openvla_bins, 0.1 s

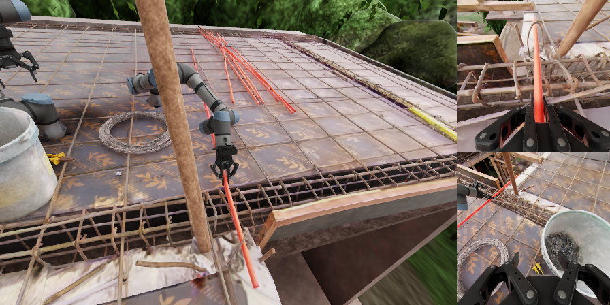R -737 -239 776, 28 91 31, -68 42 -60, 88. L -15 139 1004, 6 100 2, -97 6 -23, 21. Camera 796, 10 -78 -62

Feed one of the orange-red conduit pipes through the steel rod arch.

128 128 128 128 128 128 255 128 129 127 128 128 128 0
